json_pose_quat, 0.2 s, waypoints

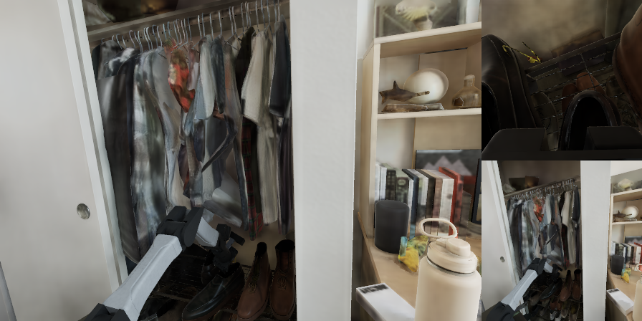R 567 202 -171, 59 22 -78, 1 -96 -27, 7. Camera -111 -440 492, 79 59 -18, 59 -80 -6
{"arm": {"position": [0.567, 0.202, -0.171], "rotation": [0.130, -0.942, 0.036, -0.307], "gripper": 0.007}}

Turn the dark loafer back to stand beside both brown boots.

{"arm": {"position": [0.600, 0.204, -0.146], "rotation": [0.157, -0.929, -0.023, -0.335], "gripper": 0.000}}
